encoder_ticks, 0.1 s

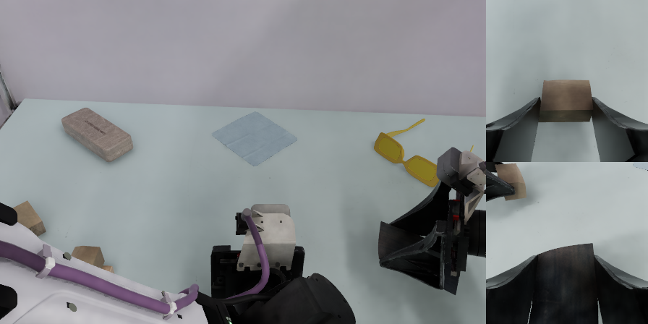R joints -6 95 42 5 -69 -46, 337 -190 96, 33 90 -27, 94 -34 -1, 61. L joints -66 109 53 11 -62 -41, 291 3 68, 94 7 -33, 7 -100 -2, 56. Camera -34 7 565, 75 3 -67, 5 -100 1
1978,3130,2523,2102,1262,1528,61,1297,3292,2654,2168,1341,1586,56

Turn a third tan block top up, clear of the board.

1978,3130,2523,2102,1262,1528,43,1267,3310,2610,2383,1277,1703,15
